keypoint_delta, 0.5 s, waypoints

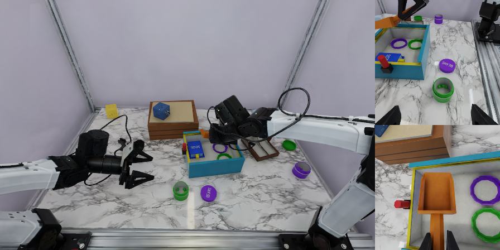R 105 485 500, -33 76 56, 94 30 15, 14. L -119 497 366, 92 35 17, 19 -3 -98, 77. Camera 658, 1 64 76, 100 -1 0

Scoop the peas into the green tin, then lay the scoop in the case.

R493515525544502523520487519 L500500500501500496499500504
